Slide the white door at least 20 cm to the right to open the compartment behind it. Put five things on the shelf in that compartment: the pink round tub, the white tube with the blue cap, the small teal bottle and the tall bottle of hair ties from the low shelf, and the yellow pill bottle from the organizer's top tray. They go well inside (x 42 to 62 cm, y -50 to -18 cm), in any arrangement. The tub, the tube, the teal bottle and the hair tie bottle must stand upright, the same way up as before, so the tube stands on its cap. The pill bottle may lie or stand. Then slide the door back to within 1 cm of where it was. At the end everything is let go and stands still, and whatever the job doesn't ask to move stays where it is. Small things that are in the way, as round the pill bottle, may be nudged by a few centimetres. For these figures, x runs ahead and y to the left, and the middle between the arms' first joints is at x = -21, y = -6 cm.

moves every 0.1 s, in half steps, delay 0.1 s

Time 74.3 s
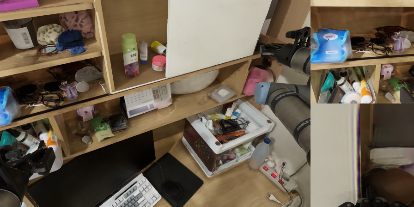C541 R598601447461518590592500540000 L421606328472531591596500529087

R309498406
R320498411
R332498415
R360500429
R385500440
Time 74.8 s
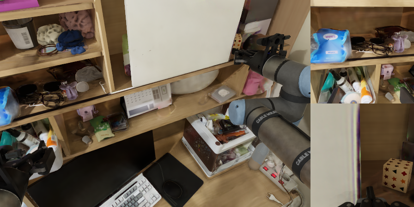C541 R570601434461518590592500540000 L421606328472531591596500529087

R411500454
R430498464
R455498476
R472498486
R485498492
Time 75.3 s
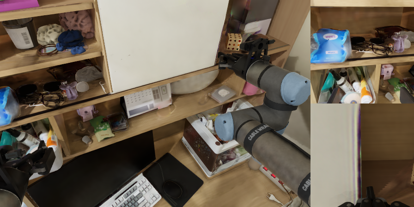C541 R557601428461518590592500540000 L421606328472531591596500529087

R492500497
R496500497
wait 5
R509496481
R519494462
R531494448500502500500
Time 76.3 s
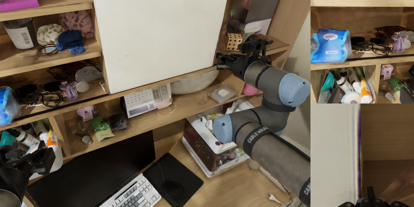C541 R555601426460517590592500540000 L421606328472531591596500529087

R541496437
R550498432
R554500431500504500500
R558502431
R559504433500506500500
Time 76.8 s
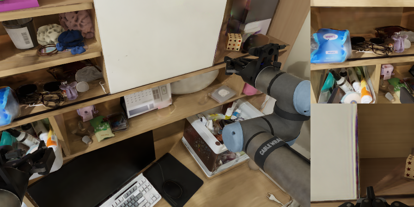C541 R561600417461517591592500539000 L421606328472531591596500529087

R559506435500506500540
R559506439500506500540
R545506454500504500540
R530504470500502500540
R519502482500500500540
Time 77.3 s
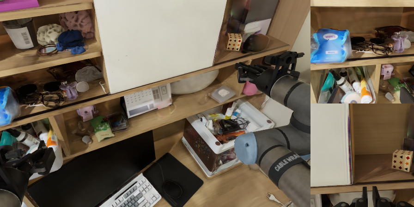C541 R570601408464517592593501537019 L421606328472531591596500529087

R509502491500500500540
R504502497500500500540
R502502498500500500540
R502500500500500500539
R500500500500500500526
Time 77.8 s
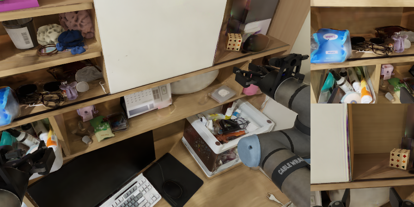C541 R571601406464517592593501537061 L421606328472531591596500529087

R500498500500500500512
R500498502500500500508
hold
hold
hold
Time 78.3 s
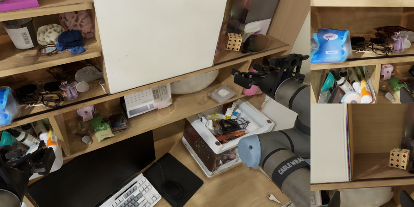C541 R571601406464517592593501537087 L421606328472531591596500529087

hold
hold
hold
hold
hold
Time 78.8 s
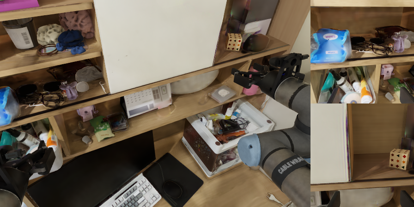C541 R571601406464517592593501537087 L421606328472531591596500529087

hold
hold
hold
hold
hold
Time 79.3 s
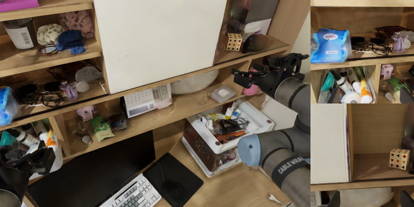C541 R571601406464517592593501537087 L421606328472531591596500529087

done
